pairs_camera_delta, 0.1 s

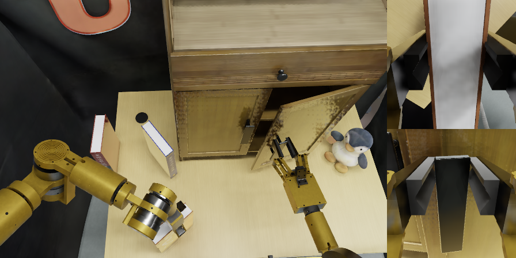R 281 45 965, -17 -76 63, 99 -15 8, 30. L -70 313 997, -1 46 89, 67 67 -34, 37. Camera 1251, 0 -46 -89

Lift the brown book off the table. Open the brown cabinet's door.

R: position x=+7 y=+12 z=-5 rotation rx=-0.4 ry=-0.7 rz=-2.4 grip=-30 | L: grip=-37
